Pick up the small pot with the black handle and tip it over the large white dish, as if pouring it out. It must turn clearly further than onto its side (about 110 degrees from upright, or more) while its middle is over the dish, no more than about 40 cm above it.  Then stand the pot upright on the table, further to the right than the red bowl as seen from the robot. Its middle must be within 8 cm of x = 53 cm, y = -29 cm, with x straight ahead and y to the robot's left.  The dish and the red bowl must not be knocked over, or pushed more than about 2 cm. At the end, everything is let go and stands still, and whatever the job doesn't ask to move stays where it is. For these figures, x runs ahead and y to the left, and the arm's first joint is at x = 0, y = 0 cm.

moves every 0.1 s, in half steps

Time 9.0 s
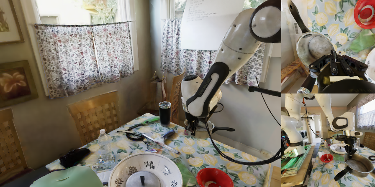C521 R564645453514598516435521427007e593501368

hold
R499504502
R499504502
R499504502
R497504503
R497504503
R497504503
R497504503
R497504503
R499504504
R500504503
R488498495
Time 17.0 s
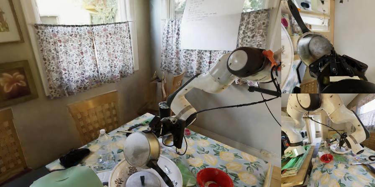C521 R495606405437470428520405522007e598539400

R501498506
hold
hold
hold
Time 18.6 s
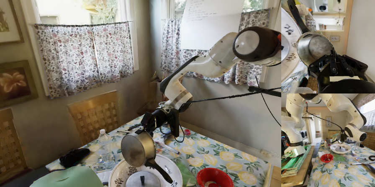C521 R488605402434507425495400495007e595521389

R559528507555500452493
R578530528554500454493
R590532541554500454493
R597534552553500455493
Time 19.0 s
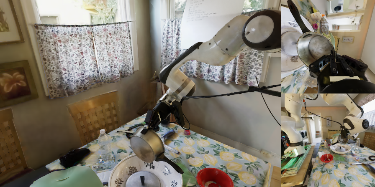C521 R495609407439537430475407473007e595510381

R599534556553500455493
R578526541542500465493
R578526541541500466493
R579530545541500466493
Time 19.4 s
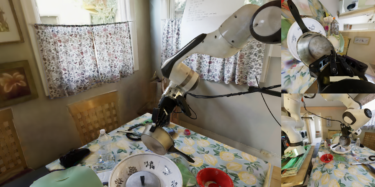C521 R505612415446558439461418457007e596505375

R573528540537500471493
R578528547538500469493
R582530552541498466493
R575526547538498469493
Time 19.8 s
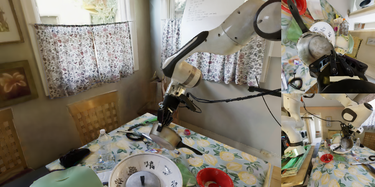C521 R514617422455573448450431447007e597502372

R577526551540498471493
R582528555541498469493
R579526552540498471493
R580526554540498471493
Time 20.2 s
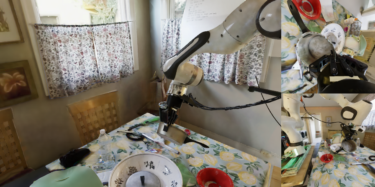C521 R521621429464583458443445439007e597501370

R582528558541498469493
R579526555540496471493
R581528556539496472493
R579530558539496472493
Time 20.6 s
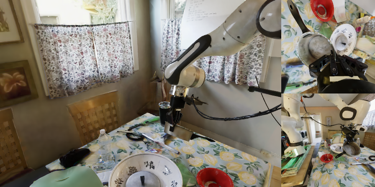C521 R531627436476593471437462432007e596500368

R578530559539496472493
R578536559539494472493
R574542561539494472493
R571548562539494472493
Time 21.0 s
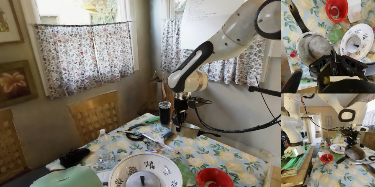C521 R542634446491599487432484428007e595501368

R553536546529494480493
R545546543529492480493
R544554544531492479493
R547564550533492476493
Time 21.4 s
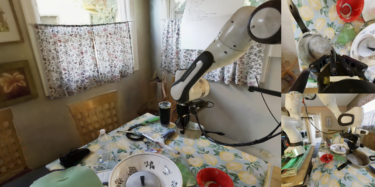C521 R548640450500600496431497428007e592503370

R536554541528492482493
R529562534526492485493
R523568532526490485493
R521574531526490485493
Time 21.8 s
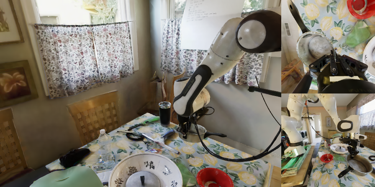C521 R553651454509599506431511428007e587508373

R514556524520490488493
R507552519515490492493
R505542519511490496493
R501536524510490498493
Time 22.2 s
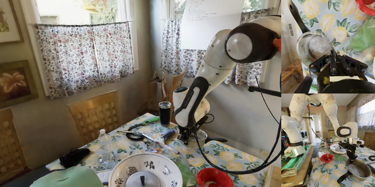C521 R555662454514598510432517429007e581514376

R501528527511490499493
R500524526511490499493
R498520524510490498493
R496516523508490499493
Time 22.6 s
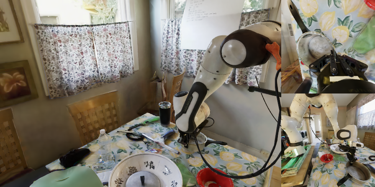C521 R556668455514598511432518429007e579517378

R496512523508488499493
R496510523508488499493
R498510522508488499493
R496510520508490499493
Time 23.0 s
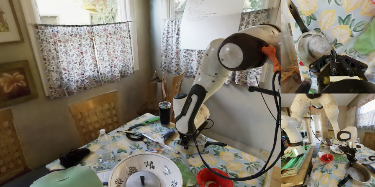C521 R556670455514598511432518429007e578519379

R496508520508490499493
R497506519508490499493
R499504517508488499493
R499502517508488499493
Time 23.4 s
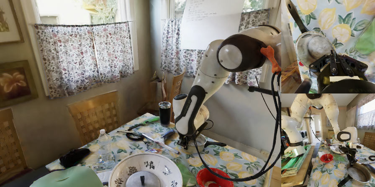C521 R555671456514598512432518430007e578520380

R500500516507488498493
R500500516507488498493
R500498513506490499493
R498496512504494501493
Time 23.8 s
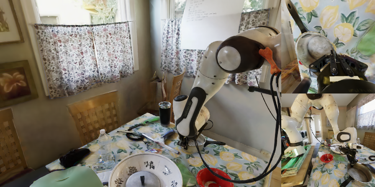C521 R555672457514598515434520427007e577521380

R499494507
R500492503
R500494500
R500494500
R500494497
R501494498
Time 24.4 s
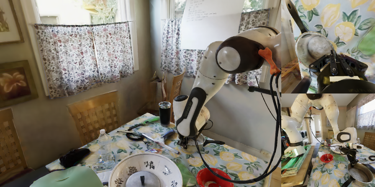C521 R555671458514598516435521427007e577521380

R501496498
R501496498
R500496497
R500496497
R501496496
R501498496
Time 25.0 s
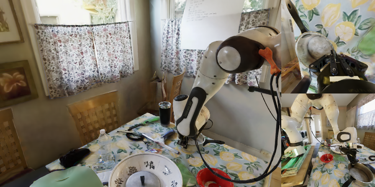C521 R555671458513598516435521427007e577521380

R502500494
R502500494
R502500494498500499525
R502498494498500499525
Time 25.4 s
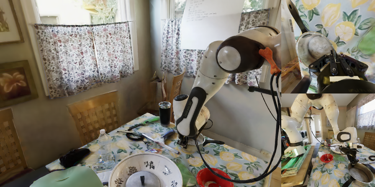C521 R555671458513598516435521427009e577521380

R502496494498500499523
R504496493498500499513
R500476487
R498454483
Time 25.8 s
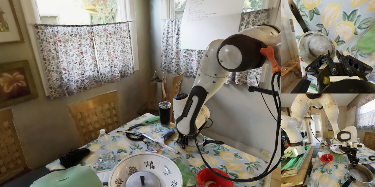C521 R554669459513598517435521427033e578519379

R492416475497502497528
R489384470497502497528
R487366466497500497540
R488362461497500497540
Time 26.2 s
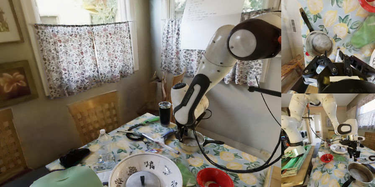C521 R551653457513598516435521427060e582510372

R497404466498500499533
R506450474500500497523
R511488481498500496513
R513510487
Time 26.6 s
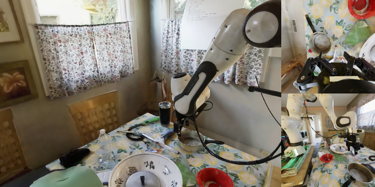C521 R551642454512598516435520427088e586503366

R509514492
R505512497
R503510500
R500508503
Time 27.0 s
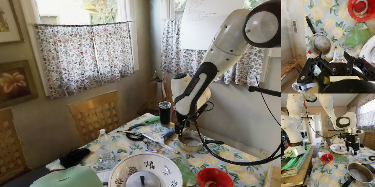C521 R552643453513598515436520426088e586503366

R499506504
R499504504
R496502505
R496502505
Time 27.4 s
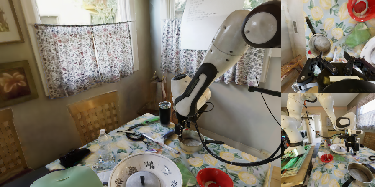C521 R552643453514598515436521426088e586503366

R495500506
R496500507
R498500506
R499500504
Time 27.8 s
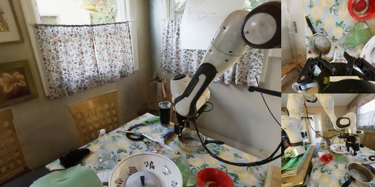C521 R551643453514598515435521427088e585503366

hold
hold
hold
hold
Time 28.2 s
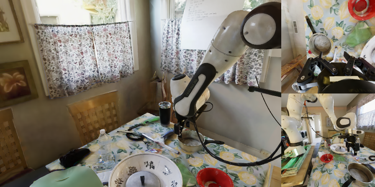C521 R551643454514598516435521427088e585503366

hold
hold
hold
hold
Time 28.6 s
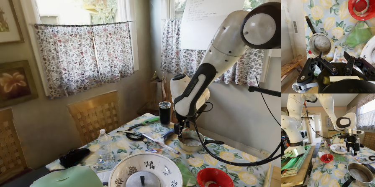C521 R551644454514598515435521427088e585503366

hold
hold
hold
hold
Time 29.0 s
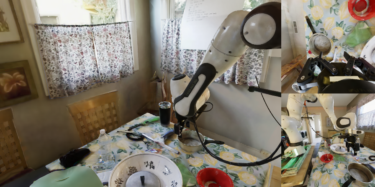C521 R551644454514598515435521427088e585503366

done
